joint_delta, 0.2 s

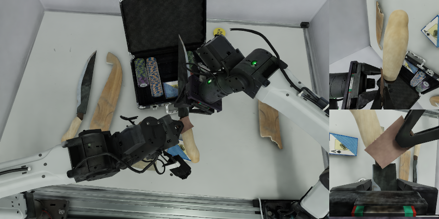R joints 43 108 104 -63 -27 55, 266 -47 224, -5 57 -82, 13 82 56, 41. L joints -71 91 78 -23 -16 97, 196 -28 260, 51 -64 -57, -7 63 -77, 4. Camera -5 7 851, 38 0 -92, 1 -100 0

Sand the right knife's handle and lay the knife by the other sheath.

R499498498501501501486 L504503500475600498496
